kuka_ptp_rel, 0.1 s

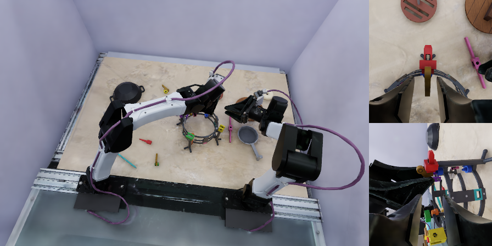R joints -10 96 41 26 -66 57, 354 -199 148, 51 83 -21, -2 -23 -97, 31. L joints -55 122 106 -32 -22 -23, 368 -107 144, 67 -28 -69, -37 -93 1, 34. Camera -118 -37 864, 47 3 -88, 10 -99 2

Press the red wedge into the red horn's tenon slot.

R: GRIP(31.7)
L: PTP_REL {A1 -0.02, A2 -0.63, A3 0.32, A4 -1.16, A5 -0.09, A6 -0.09}
L: GRIP(34.4)
